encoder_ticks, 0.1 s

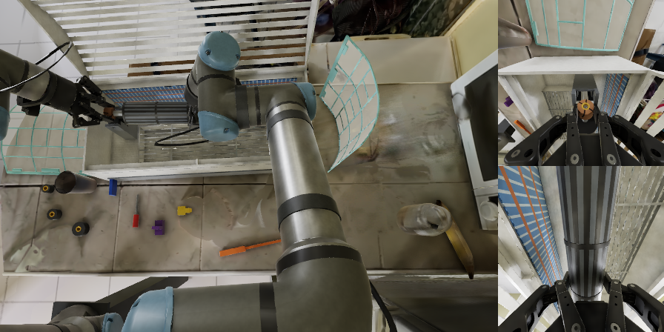R joints 94 -64 95 -122 -66 92, 610 -20 115, -2 39 -92, -100 -4 0, 64. L joints -77 -108 -98 -69 67 -78, 600 202 152, 2 -37 -93, 100 4 0, 34. Camera 295 -217 852, 21 4 -98, 0 -100 -5
3118,1319,3127,655,1301,3097,64,1173,820,932,1260,2812,1156,34

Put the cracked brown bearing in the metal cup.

3118,1319,3127,655,1301,3097,25,1174,821,932,1260,2812,1156,0
